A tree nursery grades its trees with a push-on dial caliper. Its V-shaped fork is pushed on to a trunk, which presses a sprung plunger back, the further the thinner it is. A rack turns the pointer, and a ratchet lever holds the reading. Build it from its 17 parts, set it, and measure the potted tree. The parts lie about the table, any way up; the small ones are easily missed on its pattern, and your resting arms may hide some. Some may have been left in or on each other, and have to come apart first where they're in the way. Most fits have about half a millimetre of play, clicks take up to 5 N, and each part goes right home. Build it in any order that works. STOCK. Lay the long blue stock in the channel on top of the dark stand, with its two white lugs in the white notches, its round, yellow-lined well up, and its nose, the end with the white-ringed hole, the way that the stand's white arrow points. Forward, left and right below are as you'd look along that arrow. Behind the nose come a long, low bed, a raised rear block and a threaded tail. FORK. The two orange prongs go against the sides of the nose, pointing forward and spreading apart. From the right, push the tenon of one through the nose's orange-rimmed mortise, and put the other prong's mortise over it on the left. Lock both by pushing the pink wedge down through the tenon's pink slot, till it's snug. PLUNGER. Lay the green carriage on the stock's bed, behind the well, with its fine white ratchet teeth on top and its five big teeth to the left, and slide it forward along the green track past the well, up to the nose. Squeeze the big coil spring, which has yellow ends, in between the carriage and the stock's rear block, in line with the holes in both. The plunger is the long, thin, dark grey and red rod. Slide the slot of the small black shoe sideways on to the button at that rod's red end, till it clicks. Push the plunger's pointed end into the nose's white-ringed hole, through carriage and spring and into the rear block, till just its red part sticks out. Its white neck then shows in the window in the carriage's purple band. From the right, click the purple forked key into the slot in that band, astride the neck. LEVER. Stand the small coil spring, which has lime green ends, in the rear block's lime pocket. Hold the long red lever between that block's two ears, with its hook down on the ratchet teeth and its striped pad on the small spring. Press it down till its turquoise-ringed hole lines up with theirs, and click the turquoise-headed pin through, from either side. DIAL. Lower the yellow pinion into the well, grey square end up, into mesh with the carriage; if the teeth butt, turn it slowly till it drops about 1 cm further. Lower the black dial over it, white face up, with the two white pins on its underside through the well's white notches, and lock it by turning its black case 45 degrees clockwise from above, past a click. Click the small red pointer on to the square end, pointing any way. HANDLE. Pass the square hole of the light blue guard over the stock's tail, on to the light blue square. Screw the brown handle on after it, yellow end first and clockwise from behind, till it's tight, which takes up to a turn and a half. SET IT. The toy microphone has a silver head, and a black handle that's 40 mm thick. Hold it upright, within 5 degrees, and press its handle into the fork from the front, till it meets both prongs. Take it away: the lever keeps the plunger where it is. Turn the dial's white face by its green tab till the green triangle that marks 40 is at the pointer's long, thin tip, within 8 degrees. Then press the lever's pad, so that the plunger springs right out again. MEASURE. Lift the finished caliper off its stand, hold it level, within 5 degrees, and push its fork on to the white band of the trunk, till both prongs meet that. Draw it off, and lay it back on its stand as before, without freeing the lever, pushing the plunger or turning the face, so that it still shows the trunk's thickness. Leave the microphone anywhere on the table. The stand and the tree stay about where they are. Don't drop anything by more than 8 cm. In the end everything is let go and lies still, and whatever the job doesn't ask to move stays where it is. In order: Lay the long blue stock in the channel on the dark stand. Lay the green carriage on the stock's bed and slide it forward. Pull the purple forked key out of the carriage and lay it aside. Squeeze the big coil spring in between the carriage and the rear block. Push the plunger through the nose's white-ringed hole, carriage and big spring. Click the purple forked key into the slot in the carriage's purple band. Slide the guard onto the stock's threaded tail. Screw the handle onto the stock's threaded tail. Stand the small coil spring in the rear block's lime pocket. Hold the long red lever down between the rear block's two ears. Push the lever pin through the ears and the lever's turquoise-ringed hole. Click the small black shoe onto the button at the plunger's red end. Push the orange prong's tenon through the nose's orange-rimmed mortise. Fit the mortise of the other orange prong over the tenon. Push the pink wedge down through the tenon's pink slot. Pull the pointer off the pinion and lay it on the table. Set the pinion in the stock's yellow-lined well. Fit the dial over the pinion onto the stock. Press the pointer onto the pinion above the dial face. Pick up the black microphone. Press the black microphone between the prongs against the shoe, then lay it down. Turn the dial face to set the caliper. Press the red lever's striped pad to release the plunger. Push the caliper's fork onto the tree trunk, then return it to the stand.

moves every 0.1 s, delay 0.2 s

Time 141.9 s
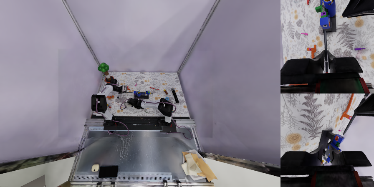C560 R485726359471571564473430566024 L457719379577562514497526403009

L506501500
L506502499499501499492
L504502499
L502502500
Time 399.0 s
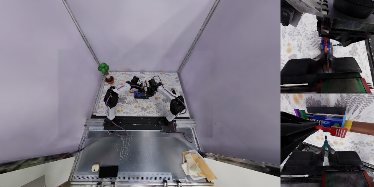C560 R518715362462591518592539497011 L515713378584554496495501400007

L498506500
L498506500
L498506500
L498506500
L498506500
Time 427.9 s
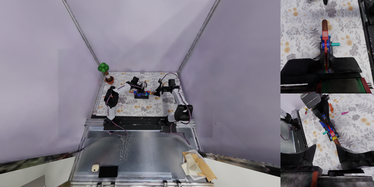C560 R538698367413541526539527588080 L514715378584554496495500400007

R466502508524480510500
R467506506523480510500
R469507505521481510500
R472506506521482510500
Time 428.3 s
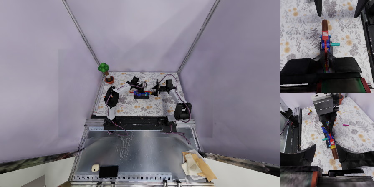C560 R530698370406529518522509597080 L514715378584554496495500400007

R474508506516486508500
R477509504512490506500
R482507502508493505500
R487508499503495503500
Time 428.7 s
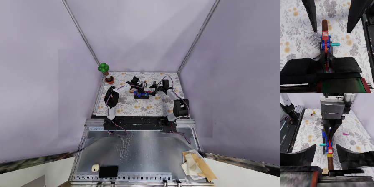C560 R522701373403521509508493599080 L514715378584554496495500400007

R490510497499496503500
R491512495497497502500
R491515493495497501500
R492515492495497501500
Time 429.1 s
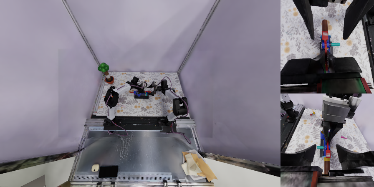C560 R519702374402518507505486599080 L514715378584554496495500400007

R492514493495497501500
R493515493495498501500
R494513494495498501500
R495510494495498500500
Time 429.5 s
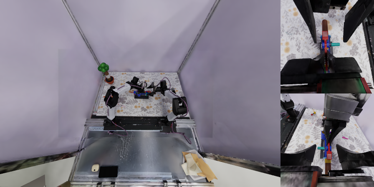C560 R517704373402517506504487599080 L514715378584554496495500400007

R497508495495498500500
R497507495496498500500
R497507495496498500500
R497507495495498500500
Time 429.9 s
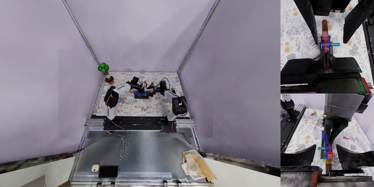C560 R517705373402517505503487599080 L514715378584554496495500400007

R497507495496499500500
R498504496497499500500
R499502497
R500501498
R500501498
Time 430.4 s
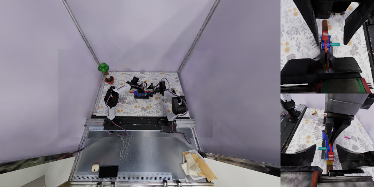C560 R516707372402518504502489599080 L514715378584554496495500400007

R500501498
R500501498
R500501499
hold
hold
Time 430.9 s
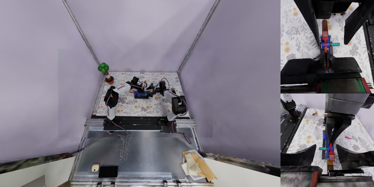C560 R516707372402518504502491600080 L514715378584554496495500400007

hold
R498502502502500500500
R496504504504500500500
R496504505505500500500
R496505506505500500500
R497505506505501500500
R498505506505501500500
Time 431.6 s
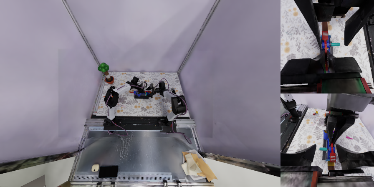C560 R515709371402518502501491600080 L514715378584554496495500400007

R498506505504501500500
R499506506503501500500
R499504506503501500500
R500502505503502500500
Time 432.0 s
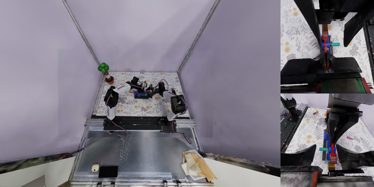C560 R514711371402517502500490600080 L514715378584554496495500400007

R500500505503502500500
R500499505504501500500
R500497506504501499500
R500497507504501499500
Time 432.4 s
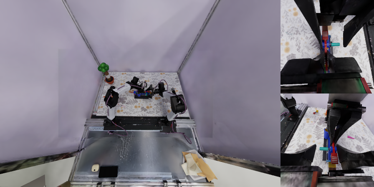C560 R514712370402517502500491600080 L514715378584555496495500400007

R500497506504501499500
R499497506504501500500
R499497506504501500500
R500497506503501500500
R500498505
R500498504
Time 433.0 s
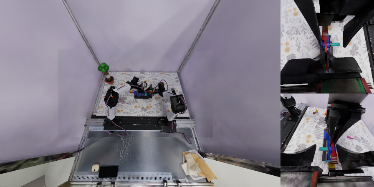C560 R514712371402517502500490599080 L514715378584555496495500400007

R500499503
hold
hold
hold
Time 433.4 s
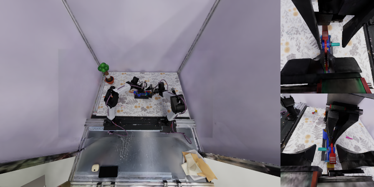C560 R514712372402517503501488599080 L514715378584555496495500400007

hold
hold
R500500499500500500480
R500500499499500500480
R501500500497501500484
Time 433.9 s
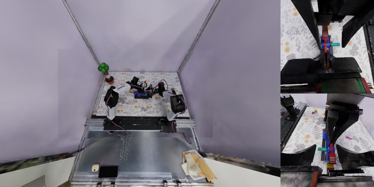C560 R514712372402517503501488599077 L514715378584555496495500400007

R502500499495500500495
R502499500494500500494
R502499500494500500494
R501499500495500500489
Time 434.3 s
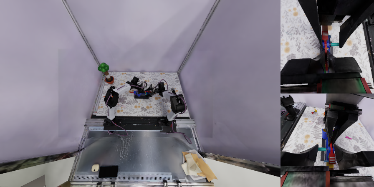C560 R514712372402517503501488599062 L514715378584555496495500400007

R501499501496500500490
R501499501497500500490
R502499500497499501460
R501499499497499501460
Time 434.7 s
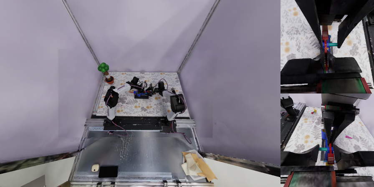C560 R514711373402518504502491600055 L514715378584555496495500400007

R501499498498499501460
R500499498
hold
hold
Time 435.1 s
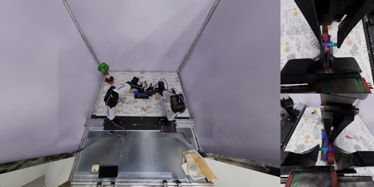C560 R514711374402518503502492600054 L514715378584555496495500400007

hold
R500500498
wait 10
R500501497499499500514 L499501498499501500514
R500502496498499500514 L499502497499501500513
R504499495497499500513 L493496495498501501511
R509497495 L489489495
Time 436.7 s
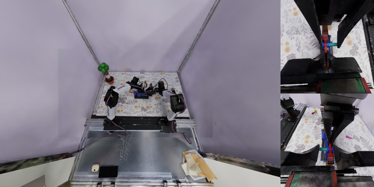C560 R514711373402517502501492600059 L514716378583555496495500400013

R512494497 L487479499
R514491499 L485473502501501499500
R512490498 L486470504502501498500
R510489498502501498500 L490471505503501497500
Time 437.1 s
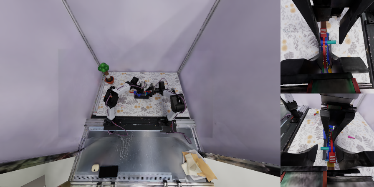C560 R515711372401517500500496600066 L511715376582557495496497400019

R509486499504501498500 L496475503504502496500
R509485501505501499500 L501478502504502496500
R509484502506501499500 L504480502504503496500
R508485502506501499500 L505480503504503496500
